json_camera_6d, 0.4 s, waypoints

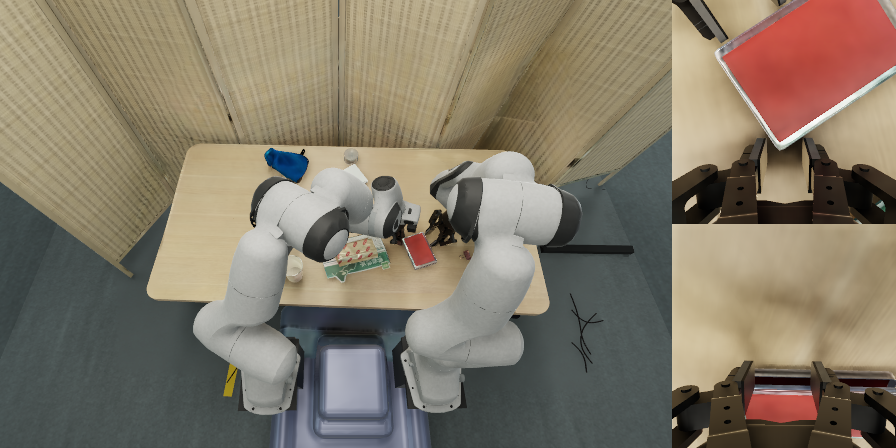R 349 48 1263, -37 53 76, 30 85 -44, 40. L 236 51 1272, 30 52 80, -28 85 -45, 26. Camera 1173, -1 -47 -88
{"right": {"position": [0.349, 0.048, 1.263], "rotation": [0.880, -0.062, 0.471, 0.296, 0.846, -0.443], "gripper": 0.040}, "left": {"position": [0.236, 0.051, 1.272], "rotation": [0.911, 0.092, -0.402, -0.282, 0.850, -0.446], "gripper": 0.026}}

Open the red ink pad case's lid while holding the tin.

{"right": {"position": [0.338, 0.039, 1.245], "rotation": [0.875, -0.041, 0.482, 0.290, 0.842, -0.454], "gripper": 0.040}, "left": {"position": [0.240, 0.051, 1.273], "rotation": [0.910, 0.091, -0.404, -0.282, 0.851, -0.444], "gripper": 0.026}}
